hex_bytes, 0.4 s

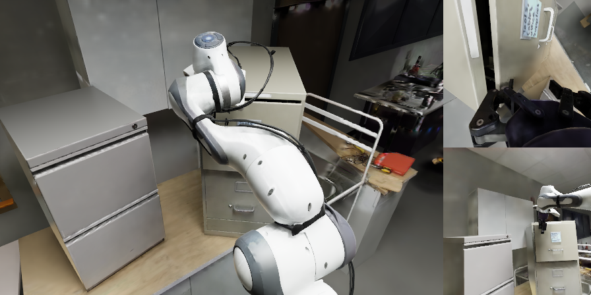R -35 422 843, -2 86 52, -8 51 -85, 79. Camera 1116, 0 54 84, 100 0 0

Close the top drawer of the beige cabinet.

80A78484A80A80B80119B
